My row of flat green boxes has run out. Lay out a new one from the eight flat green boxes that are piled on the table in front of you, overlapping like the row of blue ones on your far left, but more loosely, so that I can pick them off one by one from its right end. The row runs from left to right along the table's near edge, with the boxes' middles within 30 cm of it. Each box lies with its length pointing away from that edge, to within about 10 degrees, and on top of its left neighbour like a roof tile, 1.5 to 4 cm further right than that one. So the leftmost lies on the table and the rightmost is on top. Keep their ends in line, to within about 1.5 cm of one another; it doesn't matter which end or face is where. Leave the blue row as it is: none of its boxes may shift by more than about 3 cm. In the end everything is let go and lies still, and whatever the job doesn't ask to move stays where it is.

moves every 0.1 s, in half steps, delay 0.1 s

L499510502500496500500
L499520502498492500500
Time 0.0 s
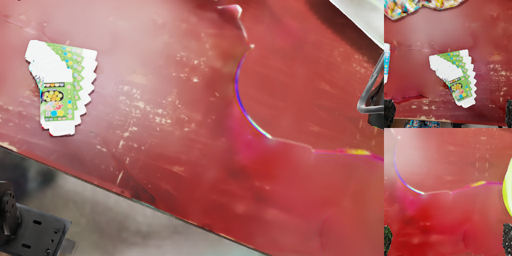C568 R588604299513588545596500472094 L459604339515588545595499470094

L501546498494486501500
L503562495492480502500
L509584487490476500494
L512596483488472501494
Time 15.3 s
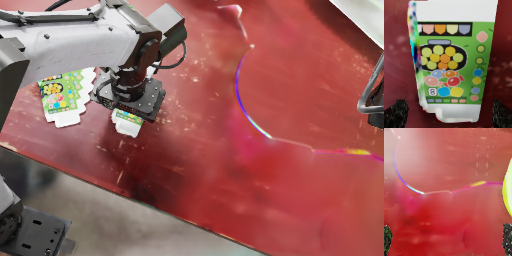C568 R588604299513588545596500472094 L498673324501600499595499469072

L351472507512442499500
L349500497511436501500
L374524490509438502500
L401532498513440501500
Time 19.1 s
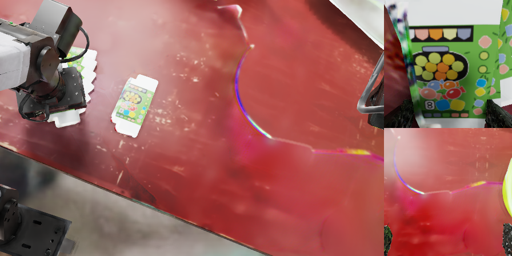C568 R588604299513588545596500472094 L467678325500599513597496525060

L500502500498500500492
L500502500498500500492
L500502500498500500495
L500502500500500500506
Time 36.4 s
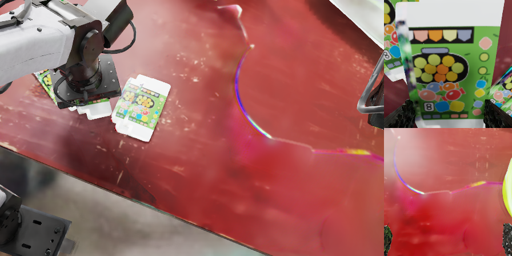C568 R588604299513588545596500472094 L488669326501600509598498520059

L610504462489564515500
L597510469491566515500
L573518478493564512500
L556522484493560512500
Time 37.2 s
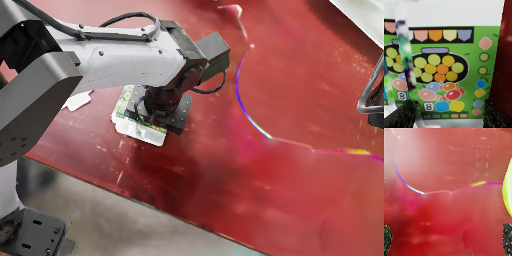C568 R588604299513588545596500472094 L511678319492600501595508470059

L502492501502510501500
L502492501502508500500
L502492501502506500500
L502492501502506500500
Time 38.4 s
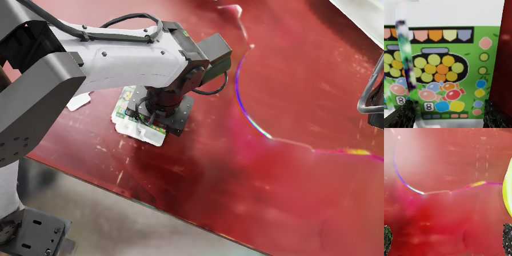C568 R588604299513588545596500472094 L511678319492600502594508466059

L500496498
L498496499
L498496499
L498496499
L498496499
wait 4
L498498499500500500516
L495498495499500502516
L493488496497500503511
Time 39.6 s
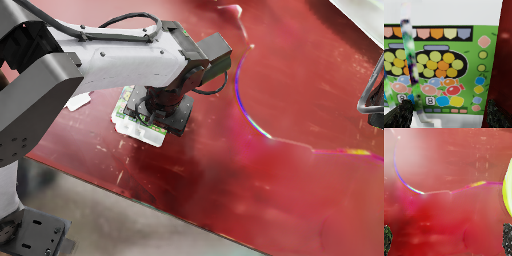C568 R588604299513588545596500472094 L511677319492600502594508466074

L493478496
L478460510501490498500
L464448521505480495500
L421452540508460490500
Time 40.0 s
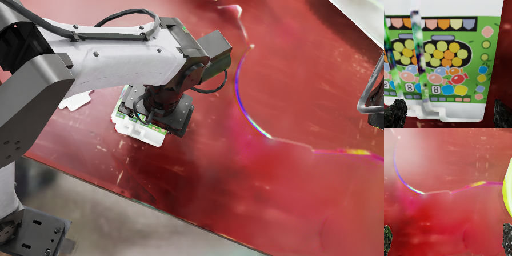C568 R588604299513588545596500472094 L510672319493600503594508467074

L382466554508440490500
L351492556505422488500
L350510552505412488500
L372524549509410485500
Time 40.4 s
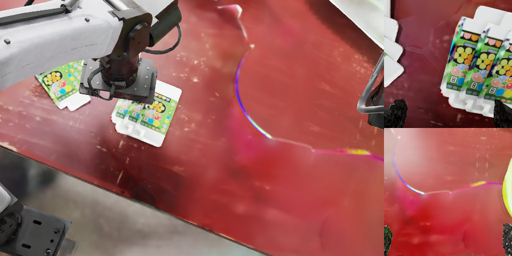C568 R588604299513588545596500472094 L491665327497600507600504496074

L394530554514408480500
L423540546515416480500
L440544540514422480500
L469544526510442483500
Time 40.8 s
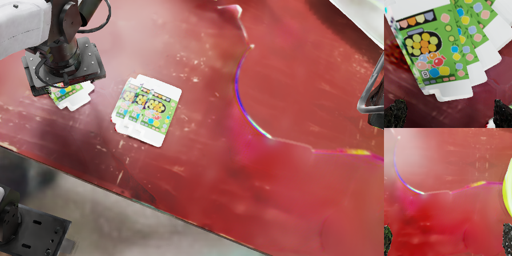C568 R588604299513588545596500472094 L469669332496600509590499545074

L486542518509458485500
L501534512505474488500
L504528509503484489500
L504522509501488489500
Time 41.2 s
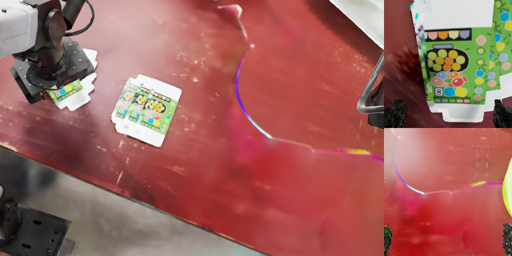C568 R588604299513588545596500472094 L467672333496599511583497556074

L506522507502490491500
L505522505500492492500
L505522503500492492500
L507520502500494492500
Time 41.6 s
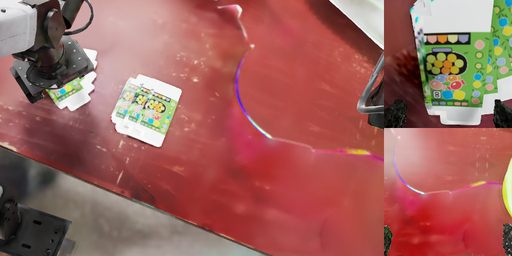C568 R588604299513588545596500472094 L467672334497599512582496558074

L507520502500494492500
L505518503500494492500
L503512505499496494500
L503510503
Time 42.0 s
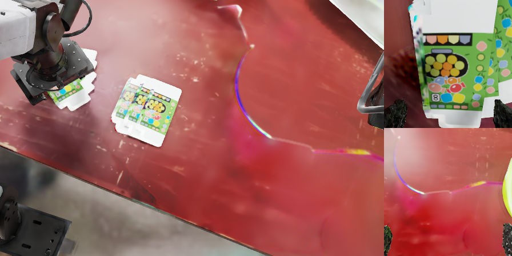C568 R588604299513588545596500472094 L467674334499599513580493560074

L502508501
hold
hold
hold
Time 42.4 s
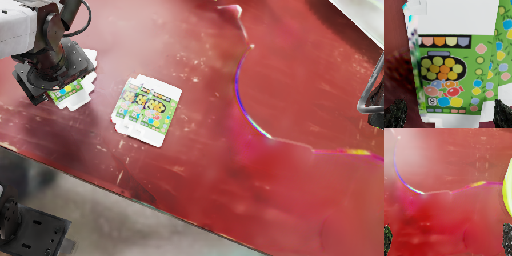C568 R588604299513588545596500472094 L467675334500599512580493560074

hold
L500502502502502500500
L501506506
L501510506504502499500
L500514502
L500516498
L500514498500504500500
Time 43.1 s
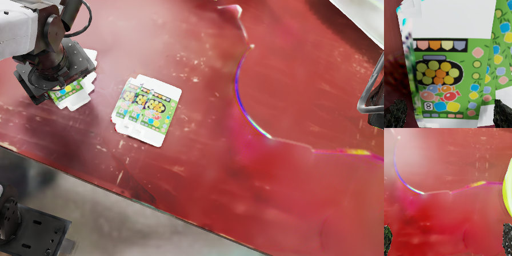C568 R588604299513588545596500472094 L468676335500599513580492560074

L500512498
L499510496
L499508496
L497506495
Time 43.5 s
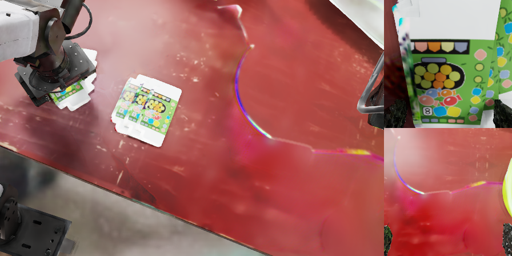C568 R588604299513588545596500472094 L468677335501599513579492560074

L497504497500504500495
L499504496500504500495
L499502496500504500492
L499502496500504500492
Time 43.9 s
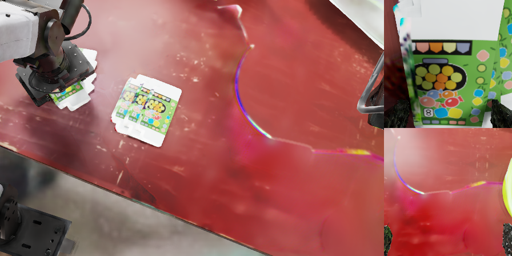C568 R588604299513588545596500472094 L468678335501599513579491560068

L499502496500504500492
L499500496499504502492
L497500495499502502492
L497500495499502502492
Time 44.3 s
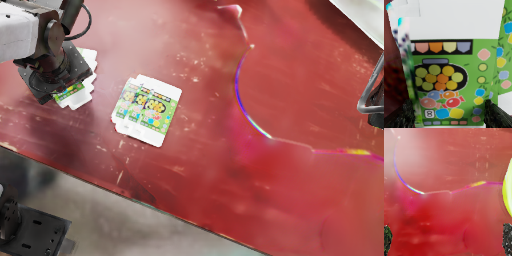C568 R588604299513588545596500472094 L468678335502599514580490559059

L499500496498502500495
L499500496498500500495
L499500496498500500506
L499500496
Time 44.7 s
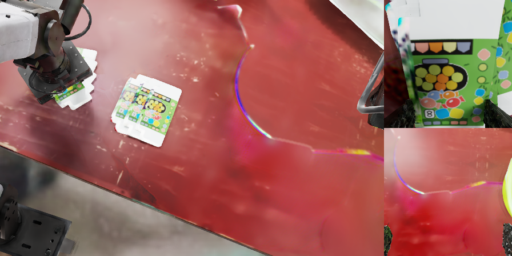C568 R588604299513588545596500472094 L468678335502599514580490559059

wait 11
L495488489497498503504
L491474480491498504500
L512458474491504506500
L534442479495510505500
L583436485503528505500
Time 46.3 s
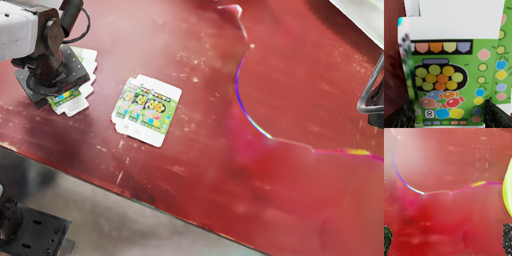C568 R588604299513588545596500472094 L468676330499600505582498557059

L623436488509542504500
L644450480508556506500
L647466477504562509500
L639488477501566512500
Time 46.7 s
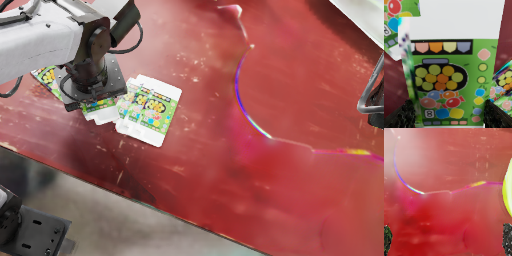C568 R588604299513588545596500472094 L490669324501600505596498529059

L630504477500570515500
L613512484501572512500
L605514490502572510500
L582520498504564507500
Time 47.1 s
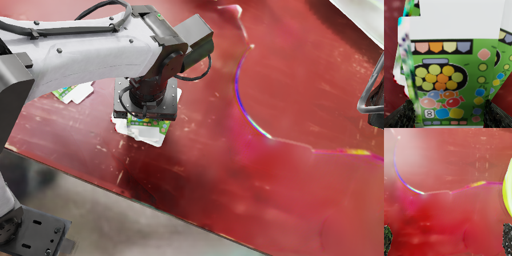C568 R588604299513588545596500472094 L510672318496600501600504493059

L569524503506558507500
L545522507505542505500
L534518512507530502500
L525508516508518500500
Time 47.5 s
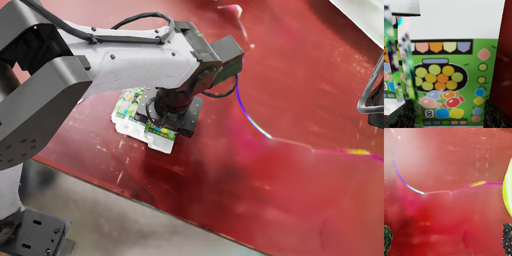C568 R588604299513588545596500472094 L515677316492600498595507470059

L525502516510512498500
L525498518512508497500
L525498518512506497500
L525498518512506497500
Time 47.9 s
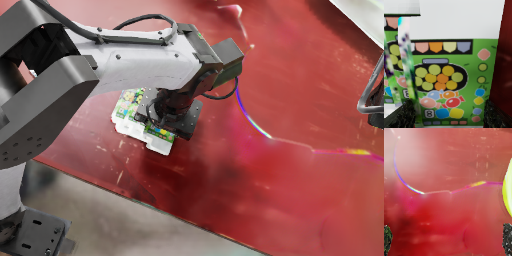C568 R588604299513588545596500472094 L515677316491600498594508468059

L525498518512506497500
L523498517509506496500
L518498514507504496500
L513500511505502497500
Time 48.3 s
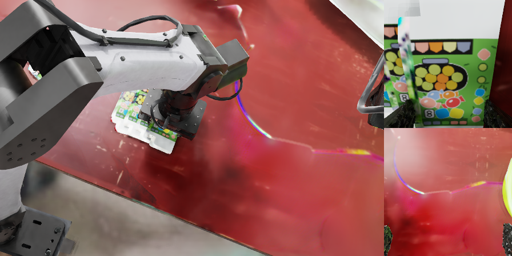C568 R588604299513588545596500472094 L517677317491600501594509466059

L510500508
L505502503
hold
hold
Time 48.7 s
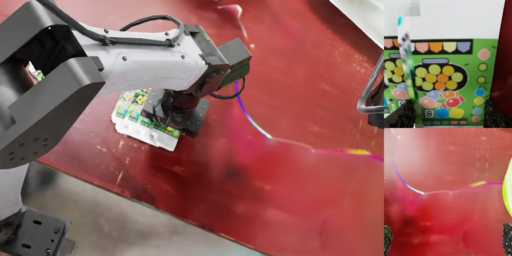C568 R588604299513588545596500472094 L518677318492600503593508465059

hold
hold
hold
L495500495498498500516
L492502494499498502516
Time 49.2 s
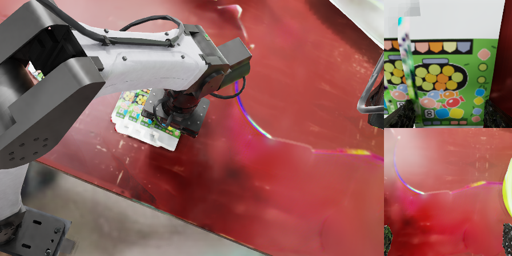C568 R588604299513588545596500472094 L519677319493600503593508465063

L492488494497498503511
L490476492
L472460503498490500500
L454446514500482498500
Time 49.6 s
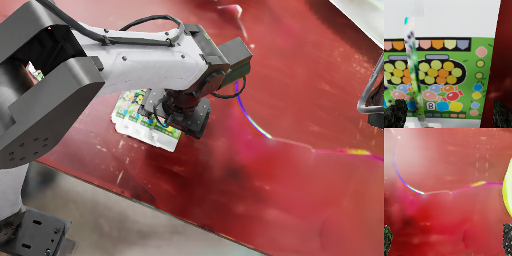C568 R588604299513588545596500472094 L519677319493600503593508465074

L411440533501460496500
L374438548502442493500
L340456553500420494500
L332474546499410494500
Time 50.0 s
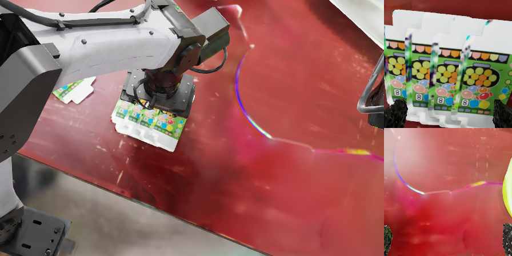C568 R588604299513588545596500472094 L508670327496600506598505482074

L342492538498404492500
L358498536499400488500
L384506531502402485500
L405510532506404484500
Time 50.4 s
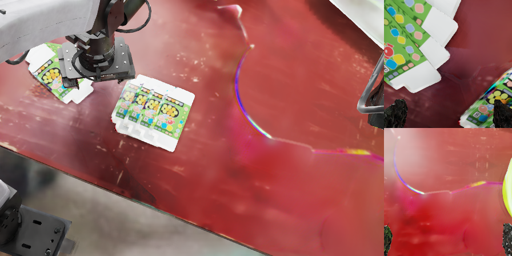C568 R588604299513588545596500472094 L482669336494600504595505531074

L434516523506416484500
L451518517506426484500
L472520505505446486500
L484520496501460487500
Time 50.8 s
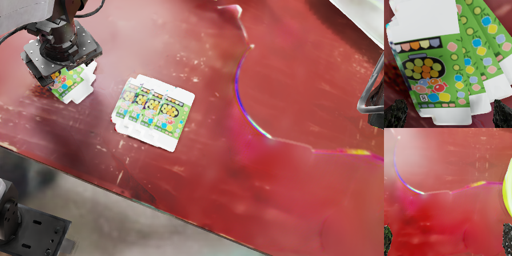C568 R588604299513588545596500472094 L468673341495600505574501567074

L495516489500476490500
L499510488498482490500
L500508485498486490500
L500506485498488492500
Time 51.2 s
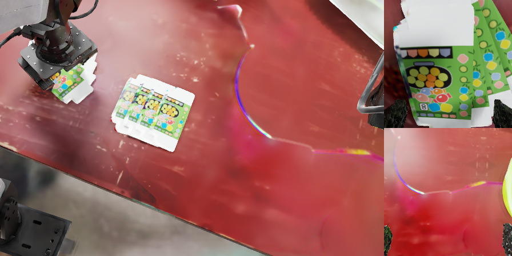C568 R588604299513588545596500472094 L468674341496600506570499571074

L499506486496490493500
L499504486496490493500
L499504488496490493500
L499502488498492492500
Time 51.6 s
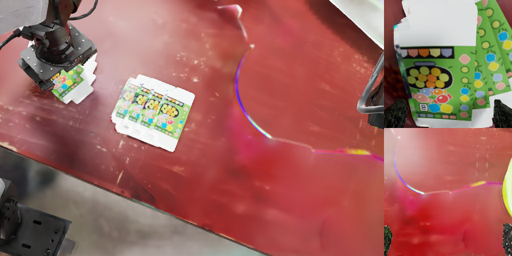C568 R588604299513588545596500472094 L467675340496600505569499572074

L500500492499494494500
L501496498
L503492503
L503492503
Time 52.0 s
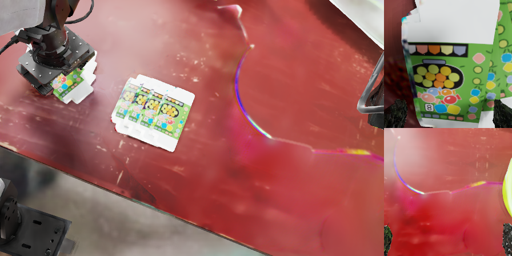C568 R588604299513588545596500472094 L467676339499600503566499575074

L501492504
L500494502
L500498502
hold
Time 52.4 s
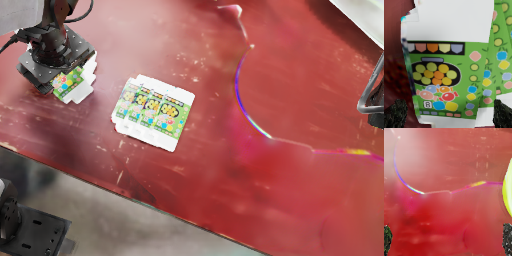C568 R588604299513588545596500472094 L467675339499600504566498575074

hold
L499500504506502500500
L500502508514502499500
L498504500516504498500
L498506492514504499500
L499506494508504500500
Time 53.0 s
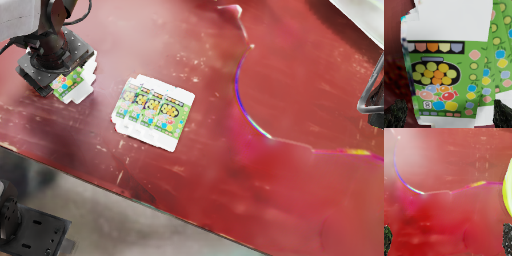C568 R588604299513588545596500472094 L467675338500600508566493575074

L499506496504504501500
L500506502
L500506500
L500504498
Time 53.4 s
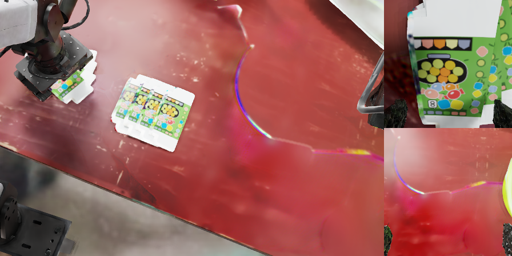C568 R588604299513588545596500472094 L467675338501599510566492575074

L500504498
L500504498
hold
hold
hold
